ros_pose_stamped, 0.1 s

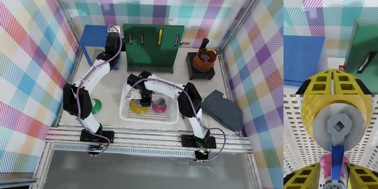R 214 13 81, -2 -12 -99, 100 -1 -2, 36. L 502 204 310, 95 7 -31, 7 -100 -1, 2. Camera -182 30 944, 46 2 -89, 5 -100 0
right_pose: {position: {x: 0.2140, y: 0.0127, z: 0.0811}, orientation: {x: 0.709, y: 0.703, z: -0.052, w: 0.035}}
right_gripper: {position: 0.0364}
left_pose: {position: {x: 0.5015, y: 0.2037, z: 0.3102}, orientation: {x: -0.808, y: -0.026, z: -0.588, w: 0.023}}
left_gripper: {position: 0.0017}

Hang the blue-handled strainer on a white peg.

right_pose: {position: {x: 0.2182, y: 0.0163, z: 0.0735}, orientation: {x: 0.712, y: 0.700, z: -0.046, w: 0.023}}
right_gripper: {position: 0.0358}
left_pose: {position: {x: 0.5015, y: 0.2037, z: 0.3102}, orientation: {x: -0.808, y: -0.026, z: -0.587, w: 0.023}}
left_gripper: {position: 0.0020}
